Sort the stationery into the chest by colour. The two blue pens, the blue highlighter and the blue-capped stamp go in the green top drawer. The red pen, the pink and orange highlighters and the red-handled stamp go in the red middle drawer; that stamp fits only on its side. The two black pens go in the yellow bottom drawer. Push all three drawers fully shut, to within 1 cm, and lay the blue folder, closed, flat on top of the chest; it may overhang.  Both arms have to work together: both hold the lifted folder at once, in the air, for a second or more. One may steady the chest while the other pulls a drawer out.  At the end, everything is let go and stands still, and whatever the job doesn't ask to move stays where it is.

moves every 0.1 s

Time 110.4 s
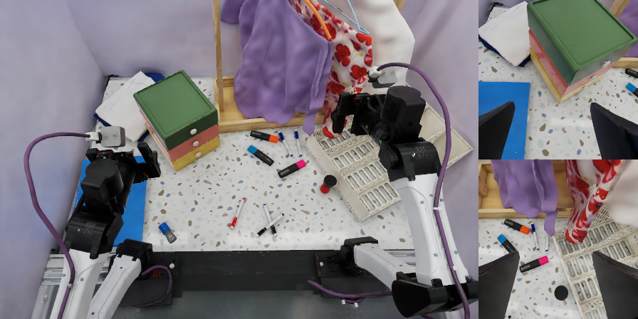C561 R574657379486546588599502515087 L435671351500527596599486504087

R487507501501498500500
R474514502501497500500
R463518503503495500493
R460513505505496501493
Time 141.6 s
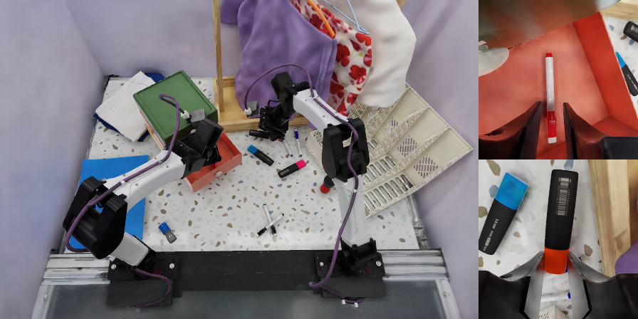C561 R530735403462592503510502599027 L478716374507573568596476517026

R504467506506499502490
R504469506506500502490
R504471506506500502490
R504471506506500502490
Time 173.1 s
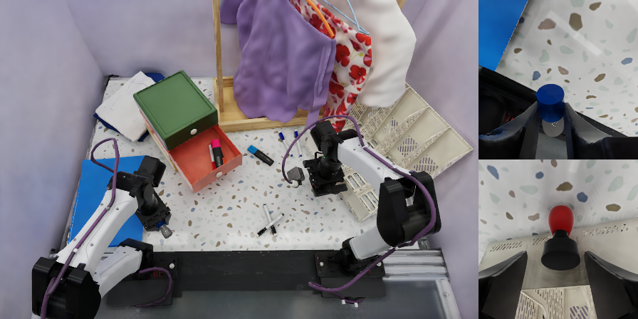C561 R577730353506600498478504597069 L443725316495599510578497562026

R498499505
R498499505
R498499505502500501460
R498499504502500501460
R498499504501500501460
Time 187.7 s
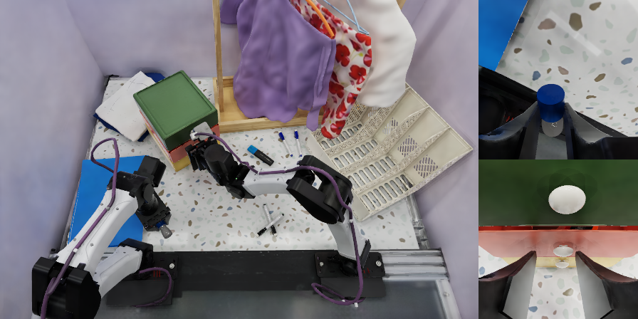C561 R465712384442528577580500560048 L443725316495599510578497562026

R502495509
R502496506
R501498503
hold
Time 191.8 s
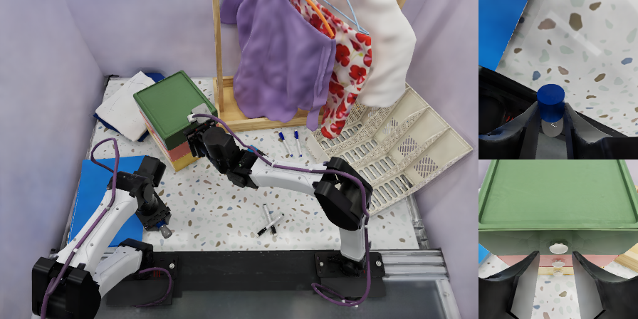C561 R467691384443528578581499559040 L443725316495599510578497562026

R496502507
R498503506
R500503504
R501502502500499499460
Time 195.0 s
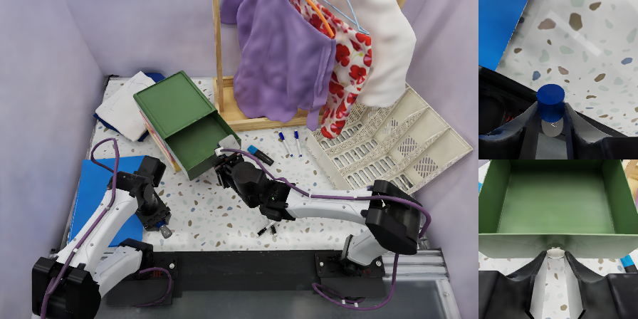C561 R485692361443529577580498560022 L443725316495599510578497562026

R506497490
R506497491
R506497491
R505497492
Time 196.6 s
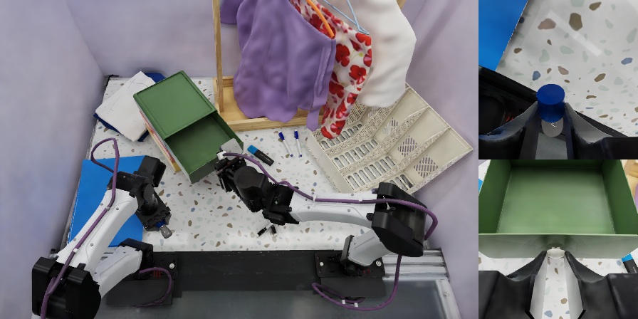C561 R487692358443529577580497560022 L443725316495599510578497562026

R500497501500500501518
R500498501500501501517
R499502500
R499509500
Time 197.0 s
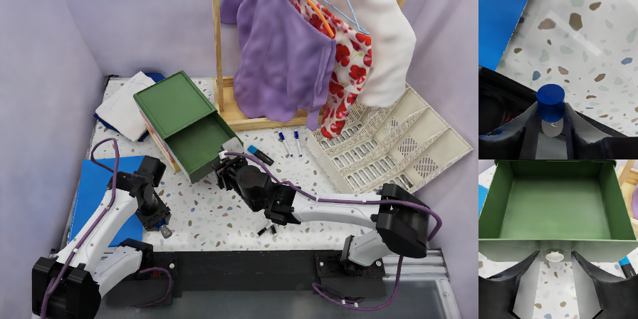C561 R487689359443526578580497560038 L443725316495599510578497562026

R499510500
R499510500
R505507493
R511503486
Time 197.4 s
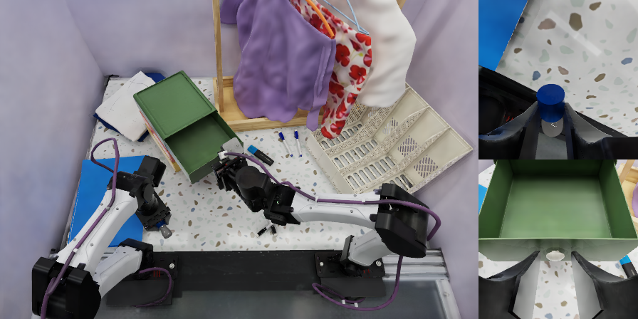C561 R487690358443527578580498559038 L443725316495599510578497562026

R523505487498499498500
R534508491497499497500
R542513500497499497500
R543518506496498496500
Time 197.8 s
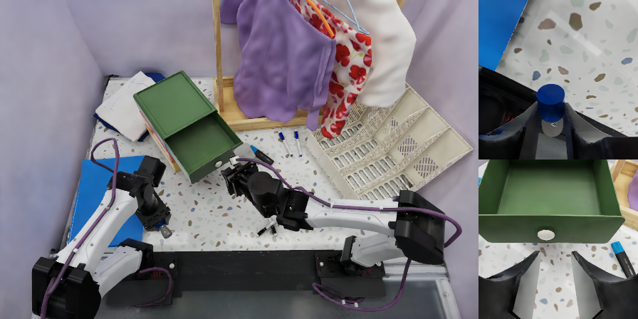C561 R493690355443527577580498560038 L443725316495599510578497562026

R542524512495498494500
R539526514494496493500
R533526516493494492500
R531528517492493491500
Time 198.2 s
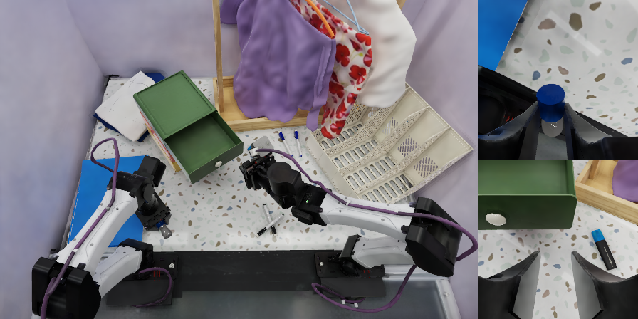C561 R507696362445533577581498558038 L443725316495599510578497562026

R528530519491492490500
R527531518490491490500
R524532517489490489505
R521534517488489488505
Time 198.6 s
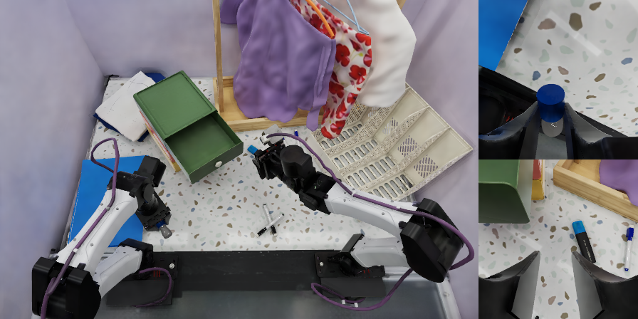C561 R517703371447544573580497559041 L443725316495599510578497562026

R516534516486488487500
R511527518486488488500
R507521519486487488500
R505521518485487487500
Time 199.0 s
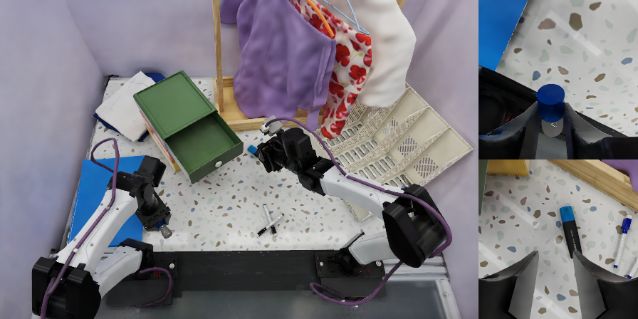C561 R521712378449559563576496565042 L443725316495599510578497562026

R503524516482487485500
R503527514480487483500
R503521505484489487500
R506521502485490488500
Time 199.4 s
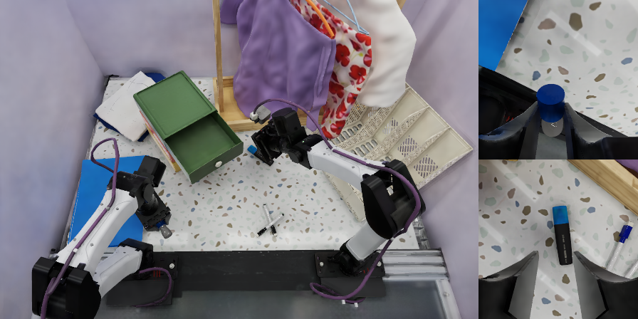C561 R521719385454573550570496571042 L443725316495599510578497562026

R507519499485491489500
R505517505485492489500
R505513503488494492500
R507512498489494493500
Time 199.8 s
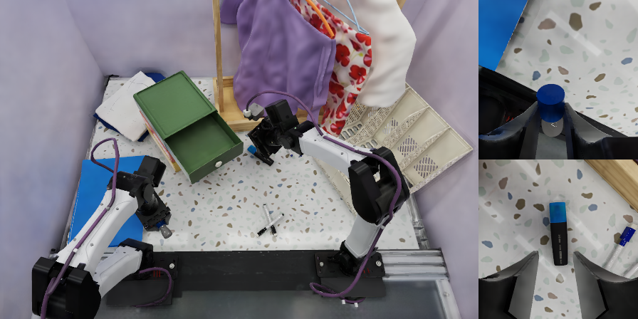C561 R521723387459582540566496575042 L443725316495599510578497562026

R508511496490495494500
R506509500490495495500
R506509502490495495500
R506509501490495495500
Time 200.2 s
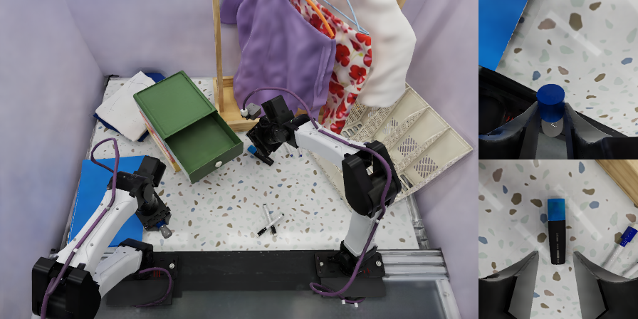C561 R521726389463586534564497577042 L443725316495599510578497562026

R506509501490496495500
R506507498491496496500
R506505496493497498500
R507503494494497499500
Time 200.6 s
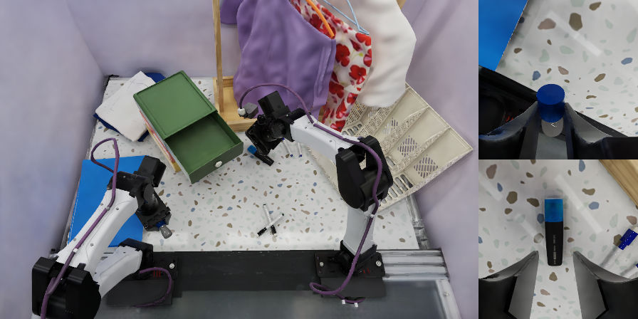C561 R521727389466589529562498578042 L443725316495599510578497562026

R506501495495498500500
R505501496496498500500
R504500497496498501500
R503500498497499501500
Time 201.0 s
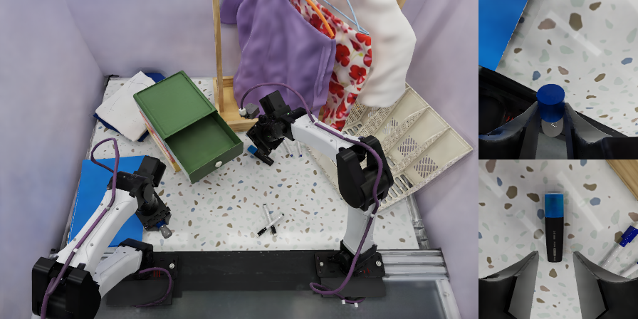C561 R522727389466590527562499579042 L443725316495599510578497562026

R501501498
R500501498
R499501499
hold
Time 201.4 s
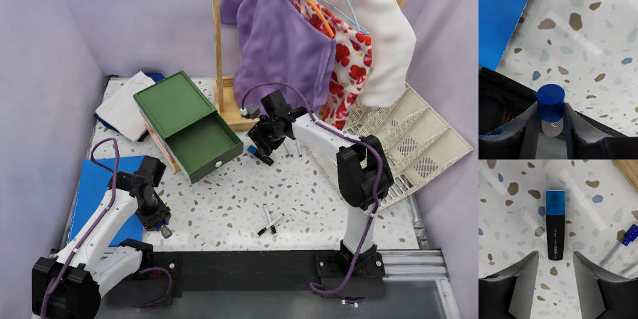C561 R523728388466591525561501579042 L443725316495599510578497562026

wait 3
R496509505502500501500
R492517509504500502500
R492525509504500501500
R493530506
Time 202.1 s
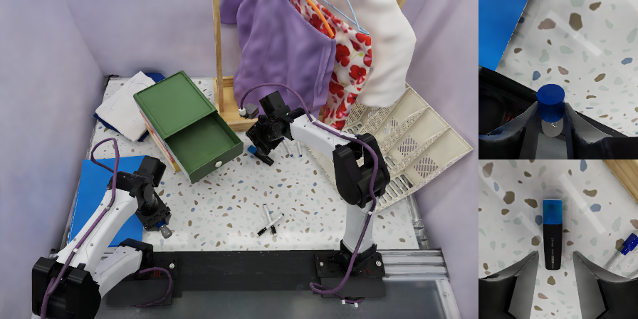C561 R521731390464590527561501579042 L443725316495599510578497562026

R496532502
R497531501
R498526500501500500500
R498521498500500499500
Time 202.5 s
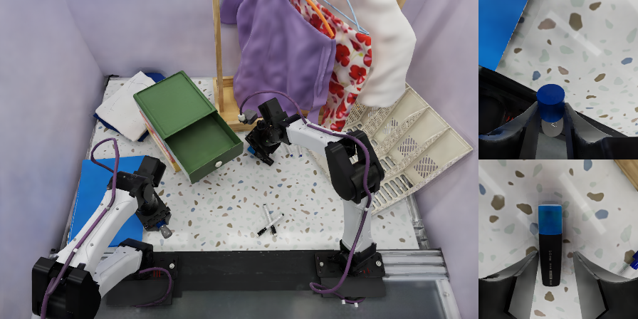C561 R521739391465590526561501579042 L443725316495599510578497562026

R499517497
R499514496
R500512495
R501511493499500499500
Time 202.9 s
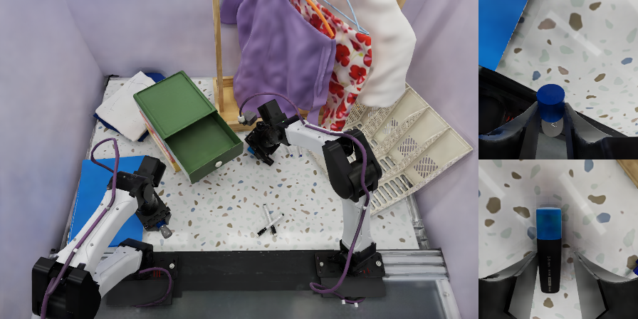C561 R521741391465590526561501579042 L443725316495599510578497562026

R501510493
R501509493
R501508493
R501508494
R501508494499500499460
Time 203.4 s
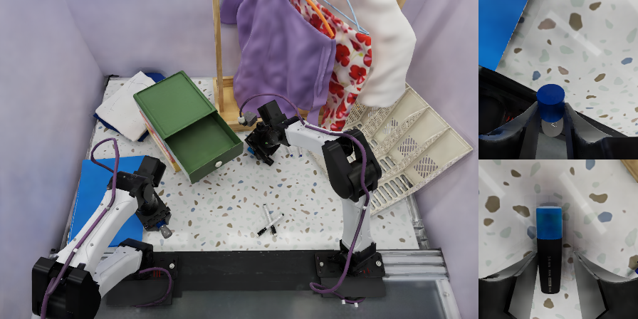C561 R521742391465590526561501579036 L443725316495599510578497562026

R501507494499500499460
R500505496500500499470
R500505495499500499474
R500505495499500499474
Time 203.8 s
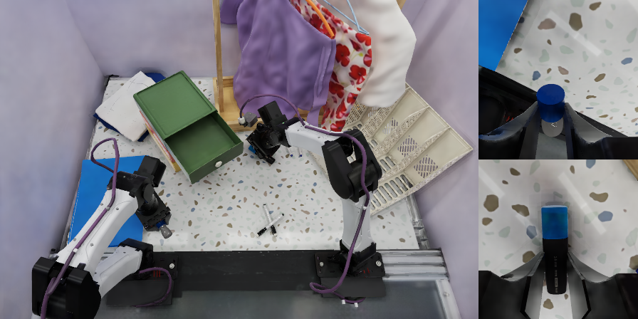C561 R521742391465590526561500579026 L443725316495599510578497562026

R500505495499500499474
R501495495
R502486494
R504464492
R506443490
R505444492
R500449500503500501490
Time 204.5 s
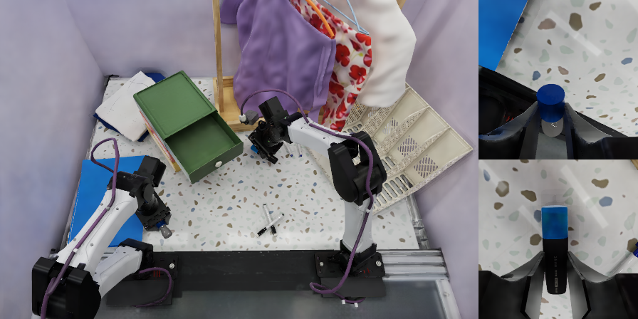C561 R523735388466591524561502579026 L443725316495599510578497562026

R499466501503500502490
R501480499
R500482500
R499482502
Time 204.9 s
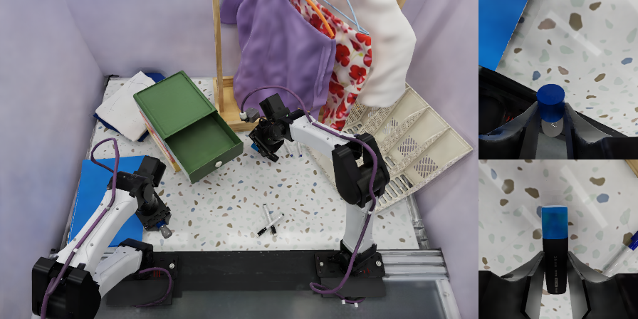C561 R523733387467592523561502579026 L443725316495599510578497562026

R498481504503501501490
R497482505504501502490
R498487504503500502490
R499495502
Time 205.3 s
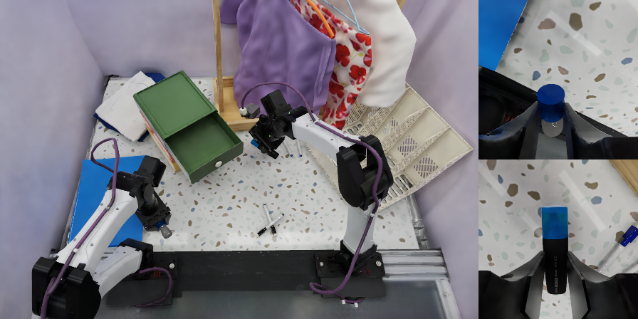C561 R523727388465590526561501579026 L443725316495599510578497562026

hold
R500504500
R500504500
R500504500
R500504500
R500504500
R500504500
R500504500
R500504500
R500504500
R494481498502503501490
R489458497504505503490
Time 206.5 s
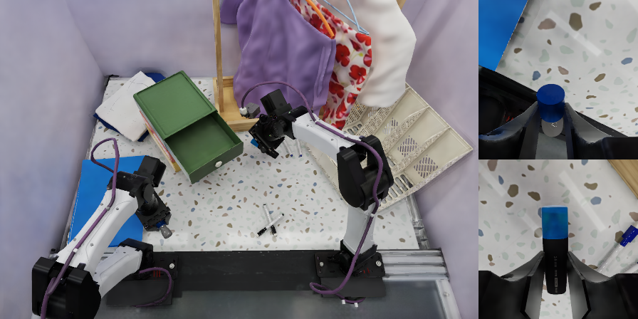C561 R522726389465590526561501579026 L443725316495599510578497562026

R484436495507507505490
R482420493509508506490
R484413491511510507490
R487414491510511507490
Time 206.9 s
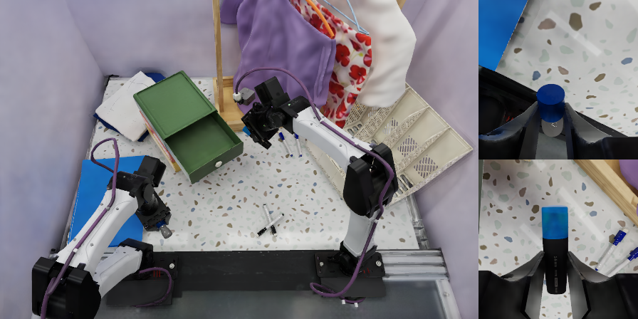C561 R514705388460585535565499576026 L443725316495599510578497562026

R489420490508512506490
R491425489507512505490
R488436487504512502490
R486446484501512499490
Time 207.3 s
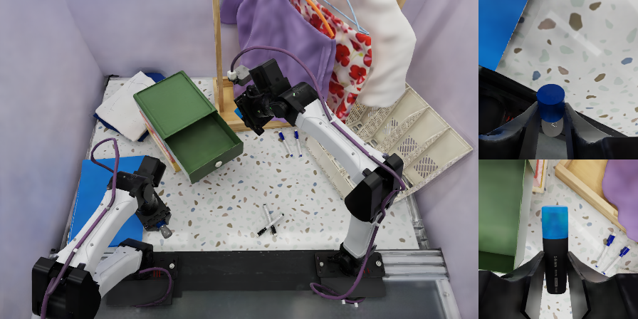C561 R507681387457578546570497571026 L443725316495599510578497562026

R478469483499511497490
R473496483496511494490
R471517483495511494490
R469519487498512496490
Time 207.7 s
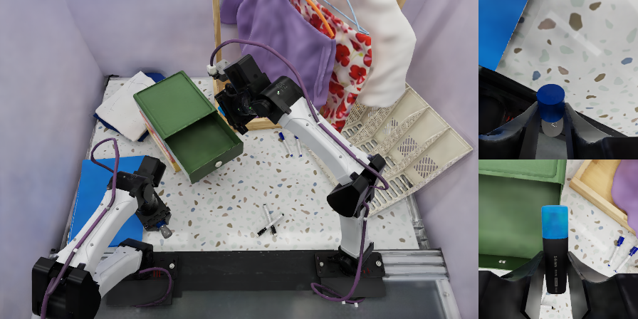C561 R495676381460579547573497568026 L443725316495599510578497562026

R468511491503512499490
R466502494506512502490
R467499498508512503490
R469500500508511504490
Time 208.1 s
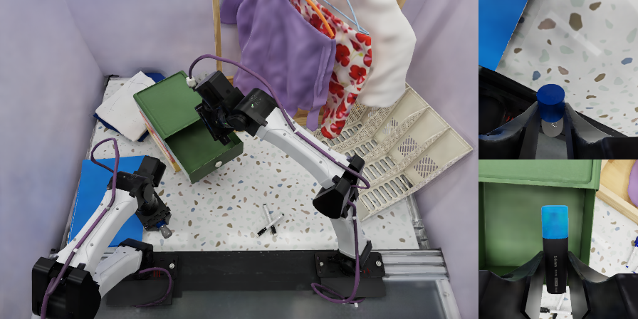C561 R484679376463578550577496564026 L443725316495599510578497562026

R482504504506510502490
R492505507504508501490
R499506510503507499490
R501509510502506498490
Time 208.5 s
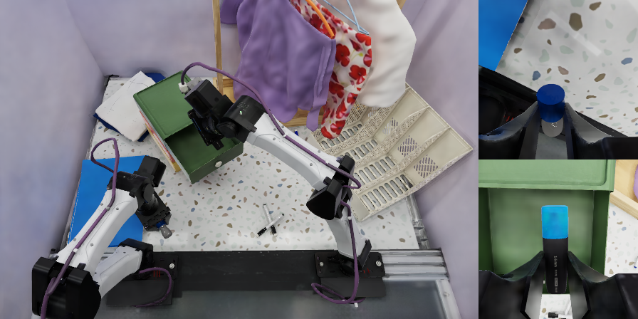C561 R481682376466578552579495561026 L443725316495599510578497562026

R501517509500505496490
R502524507499504494490
R504528506498504493490
R505528505497504492490
